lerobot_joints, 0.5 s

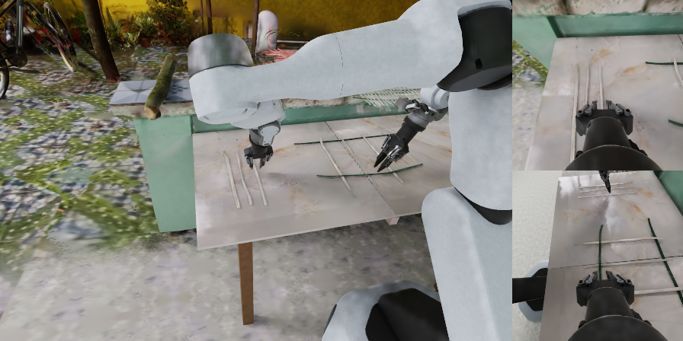R joints 33 63 -108 107 78 -21 -2, 345 4 34, 5 42 -91, 99 -13 0, 27. L joints 18 -12 48 -100 -98 29 -25, 448 412 29, 42 -2 -91, -3 -100 0, 28. Camera -363 597 655, 77 -18 -61, -23 -97 0
{"right_j1.pos": 32.5, "right_j2.pos": 63.1, "right_j3.pos": -107.7, "right_j4.pos": 107.4, "right_j5.pos": 78.2, "right_j6.pos": -20.6, "right_j7.pos": -1.8, "right_grip.pos": 30, "left_j1.pos": 18.1, "left_j2.pos": -11.8, "left_j3.pos": 47.9, "left_j4.pos": -100.1, "left_j5.pos": -98.0, "left_j6.pos": 28.7, "left_j7.pos": -24.9, "left_grip.pos": 31}

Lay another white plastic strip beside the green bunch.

{"right_j1.pos": 40.3, "right_j2.pos": 49.1, "right_j3.pos": -112.0, "right_j4.pos": 106.0, "right_j5.pos": 72.0, "right_j6.pos": -18.8, "right_j7.pos": -13.9, "right_grip.pos": 31, "left_j1.pos": 18.9, "left_j2.pos": -13.9, "left_j3.pos": 48.6, "left_j4.pos": -97.4, "left_j5.pos": -96.8, "left_j6.pos": 27.4, "left_j7.pos": -24.1, "left_grip.pos": 24}
